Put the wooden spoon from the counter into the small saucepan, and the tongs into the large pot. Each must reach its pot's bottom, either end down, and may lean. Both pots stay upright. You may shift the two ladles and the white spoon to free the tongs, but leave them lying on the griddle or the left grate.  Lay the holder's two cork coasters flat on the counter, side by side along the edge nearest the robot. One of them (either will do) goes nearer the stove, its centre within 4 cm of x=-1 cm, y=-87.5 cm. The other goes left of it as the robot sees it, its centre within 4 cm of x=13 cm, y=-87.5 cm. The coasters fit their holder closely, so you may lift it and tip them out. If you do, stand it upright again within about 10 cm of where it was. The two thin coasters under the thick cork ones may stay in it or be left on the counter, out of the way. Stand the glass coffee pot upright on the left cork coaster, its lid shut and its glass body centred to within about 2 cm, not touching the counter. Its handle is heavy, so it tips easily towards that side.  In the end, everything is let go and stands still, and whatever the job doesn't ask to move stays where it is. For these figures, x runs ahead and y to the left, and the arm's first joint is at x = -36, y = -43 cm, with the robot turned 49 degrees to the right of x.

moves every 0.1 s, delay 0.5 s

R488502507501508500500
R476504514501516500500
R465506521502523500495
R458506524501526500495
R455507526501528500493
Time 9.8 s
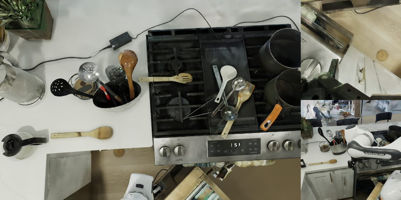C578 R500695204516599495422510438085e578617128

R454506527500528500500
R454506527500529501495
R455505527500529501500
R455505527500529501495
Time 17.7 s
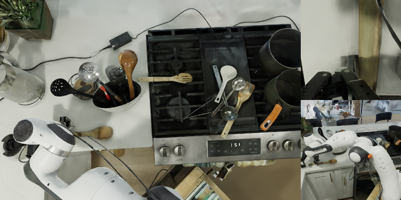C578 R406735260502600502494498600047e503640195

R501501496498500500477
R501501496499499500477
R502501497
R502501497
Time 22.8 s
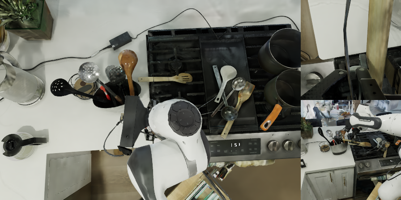C578 R500677271476596510511492599023e559609152

R534478514504502502490
R535477516504502502490
R541475519504503503490
R547473522504503503490
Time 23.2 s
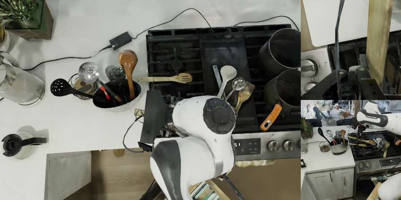C578 R512673275472595512514491599023e562609150

R549473523504503503490
R548473524504503503490
R547475526503503503490
R547476528503504502490
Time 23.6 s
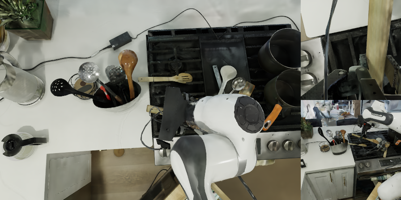C578 R522671277468594515516490598023e564609149

R548478530503504502490
R548479532503504501490
R549480532503503501490
R548480532502503501490
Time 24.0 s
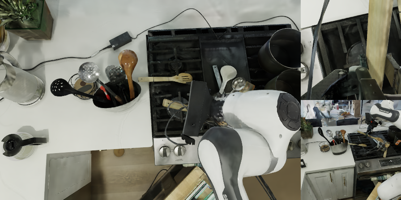C578 R536667281463591518519489597023e565610149

R549480533502503501490
R550481533502504501490
R550481533502504500490
R550482533502503500490
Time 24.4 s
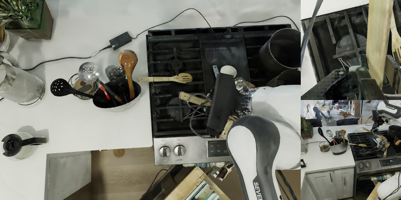C578 R549664287458588521523488597023e566610153

R550482533502503499490
R551483533502503499490
R551484533502503499490
R552485533501503499490
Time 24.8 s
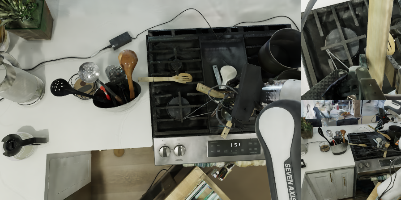C578 R561661293454585524527488596023e565610160

R549487532501503499490
R549490532500503498490
R549492532500503498490
R548494531500503498490
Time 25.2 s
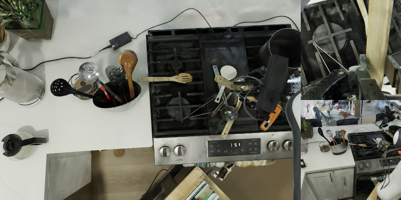C578 R573658298450582527530487595023e563610168

R549498531499502498490
R550501530499502498490
R549503529498502498490
R541505526498501498490
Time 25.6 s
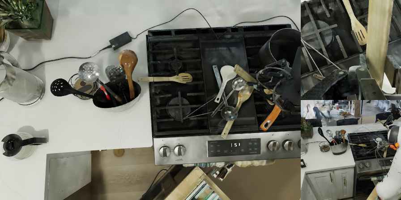C578 R587654305447578532534486593023e562614181

R535506523498500498490
R529507521498500498490
R525506519497500498490
R522505516497500498490
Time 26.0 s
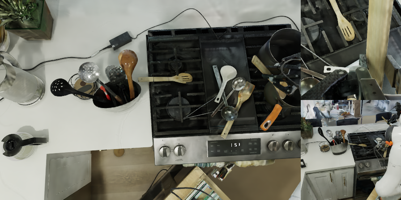C578 R600653311445575536538485591023e565619193

R519505514497500498490
R516505512497501498490
R514504510497501498490
R512504509497501499490
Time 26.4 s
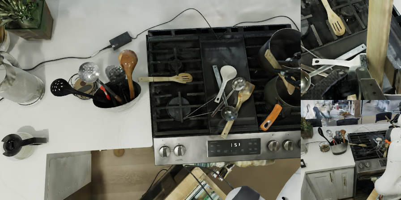C578 R608654316444574537539485591023e571625202

R512503509497501499490
R512503509497502500490
R509503507496502499490
R506504506496502499490
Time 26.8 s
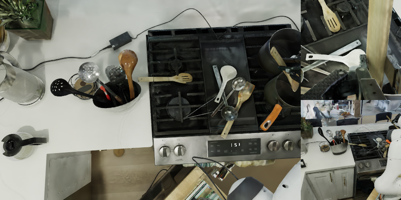C578 R613655318444574537539484591023e575629205

R504503505496501499490
R502502505496501500490
R503502504496501500490
R503503503496502500490
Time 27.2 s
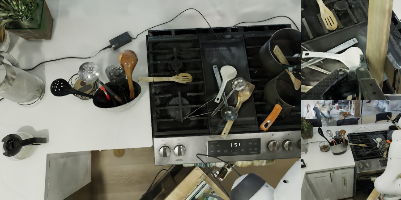C578 R615655320444574538539483591023e577632207

R503502503497501499490
R501500503
R500498502
R499497501
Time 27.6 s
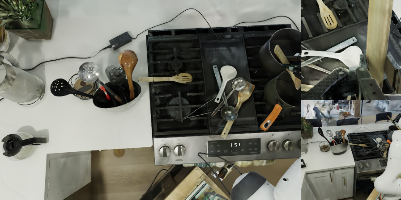C578 R616656320444574537539484591023e579633208

R500498499
hold
hold
R500501498
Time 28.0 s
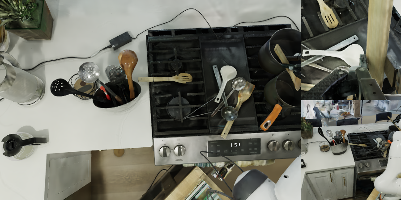C578 R616657321444575536540487591023e581635209

R500501499
hold
hold
hold
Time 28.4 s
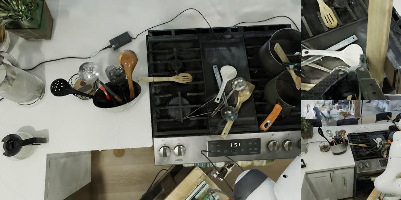C578 R616656321445575536540486591023e581635209

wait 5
R505514498
R511528496
R513533496
R515539498
R515541499
R513537500503500499490
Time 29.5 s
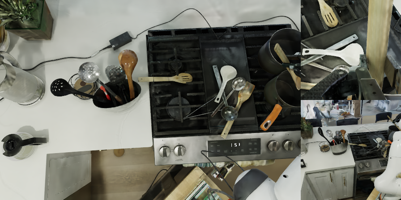C578 R617657321445576535540487591023e581635209

R514539500503500499490
R515540500503501499490
R515537500503501499490
R514534500503501499490
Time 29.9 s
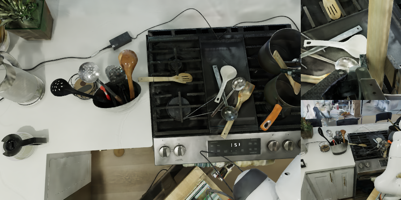C578 R621667319444576534540489591023e581635209

R512529500503500498490
R511523501503500498490
R510519501502500498490
R510515502
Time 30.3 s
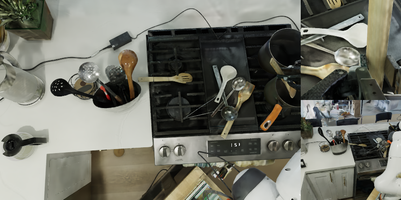C578 R625679318444575534540488591023e581636210

R510512502502501498490
R510511502503501498490
R510510502503501498490
R510510502503501498490
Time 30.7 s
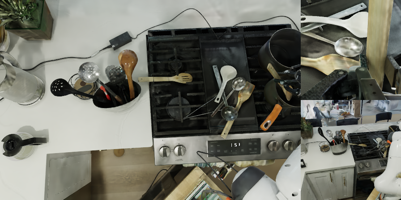C578 R628687317443575534539488591023e581637211

R510509502502501498490
R509507502
R508505503502501499525
R507503503503501499525
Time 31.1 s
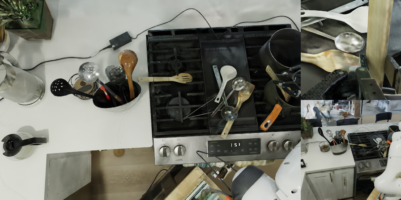C578 R629691316443575534539488591023e581638211

R507501503503501498525
R507501503503501498517
R506500503503501498508
R504500502
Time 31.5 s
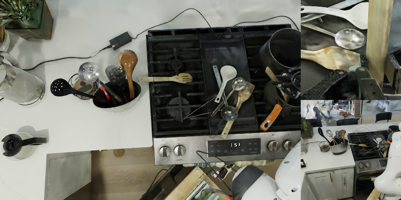C578 R630693316443575534539489591023e581638212

R502500501
hold
R499498501
R498497500
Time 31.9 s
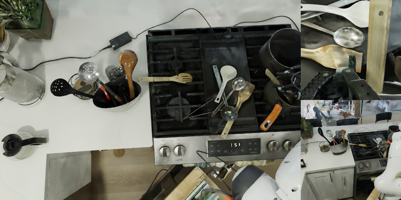C578 R631693317444576535540487591048e581638212

R498496500
R498497500
R499498500
hold
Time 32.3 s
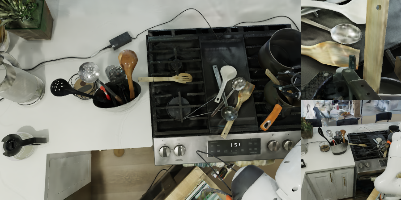C578 R632694317445576536540486591048e581638212

hold
hold
hold
hold
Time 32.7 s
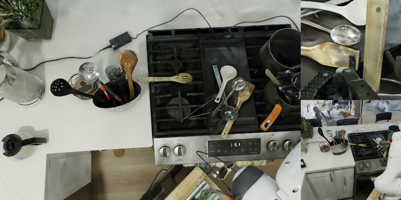C578 R631693317445575536540486591048e581637211

R512483492
R524466484
R515462476499497498500
R501465471498494496500
R479481473496491492500
R463495476494488489500
R456505478494488489500
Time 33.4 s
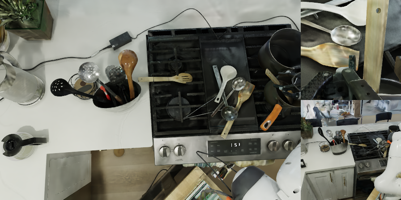C578 R633691316446575537540485590048e581636210

R455511480495488489500
R456513478496489489500
R457513476497490489500
R469508478498492492500
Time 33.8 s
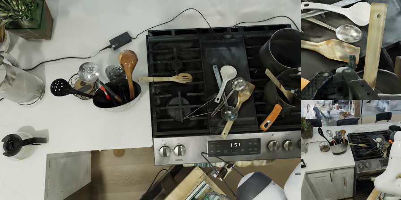C578 R632682309447578534534483593048e580632206

R468507477498492492500
R468507477498492491500
R464508476498491489500
R471505481499493492500
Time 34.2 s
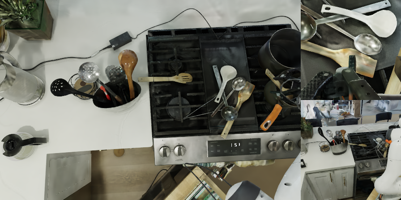C578 R619684307452584525522484596048e571626202

R470504481499493492500
R470505480499493491500
R466506479498492489500
R472503483498495492500
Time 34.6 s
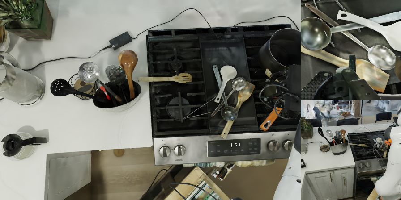C578 R606688302458589518510484598048e564619194

R470502484498495492500
R471502483499495491500
R468504482498494489500
R475502485499496491500
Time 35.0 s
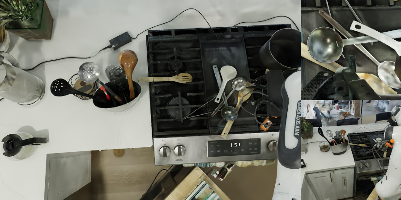C578 R595691298464592513498485599048e560615186

R474502485499495491496
R474503485499495490495
R471504484499494489500
R480502488499497491500
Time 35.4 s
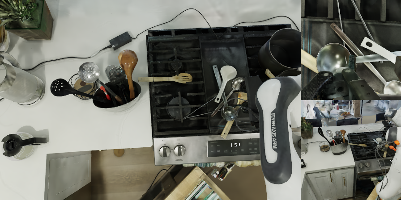C578 R585693295469595509489487599048e559612179

R479504488499496490500
R479507488499494489500
R481507489499494489500
R479513490499495490500
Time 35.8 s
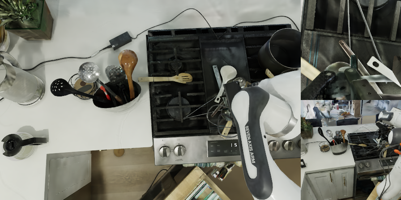C578 R572695290478597505478490597043e559610171

R479518491500497491500
R480522491500498491500
R487518493500499493500
R494518495500500494500
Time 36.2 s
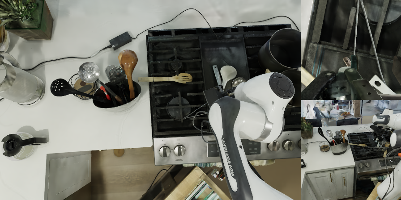C578 R561698286486599502468494594043e559610167

R501517498500501495500
R505517500500502495500
R507515502501502496500
R508513503501502496500
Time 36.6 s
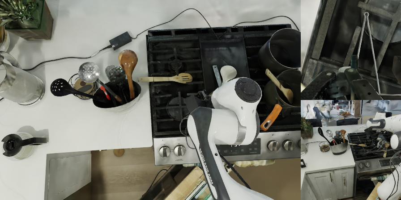C578 R551705283493600500461497592043e558609166

R508510505500503496500
R509509505500503496500
R509508507500503496500
R509508507500503496500
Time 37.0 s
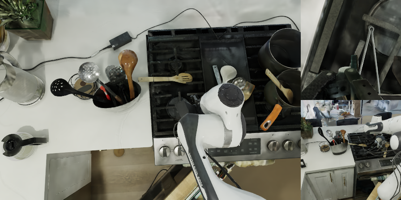C578 R548711281495600500458498591043e557609166

R509508507500503496500
R510506508500503496500
R511503508500503496500
R512500509501503496500
